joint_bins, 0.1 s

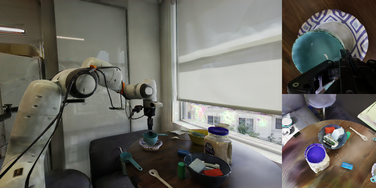R joints 11 17 11 -94 -8 105 57, 589 203 86, -4 -8 -100, 53 84 -9, 3. Camera 156 -548 397, 44 90 -6, 90 -44 -2

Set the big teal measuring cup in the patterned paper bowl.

128 130 128 128 128 129 130 1
